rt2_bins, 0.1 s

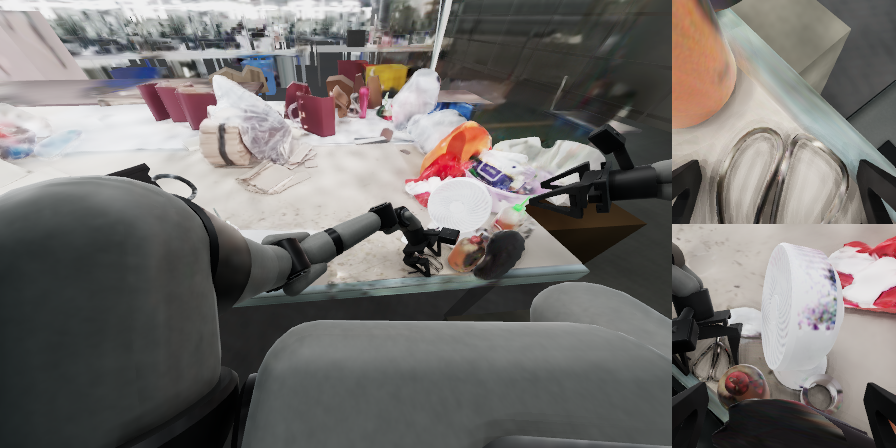R 429 -393 261, 58 54 -61, 68 -74 0, 89. L 408 -227 13, -42 -55 -72, -80 61 0, 89. Base. Camera 63 61 532, 70 1 -71, 1 -100 0

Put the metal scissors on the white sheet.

0 128 128 128 128 128 128 2 128 127 128 128 128 127 116 128 128 128
